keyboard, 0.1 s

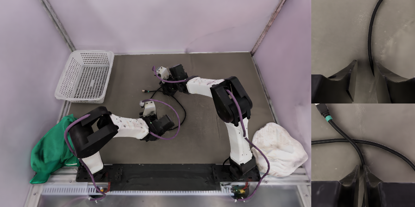R 23 835 550, -58 71 40, 58 1 82, 6. L -67 833 372, -22 58 78, 97 2 26, 27. Camera 855, -3 87 49, 100 3 0

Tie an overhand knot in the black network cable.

R> x6
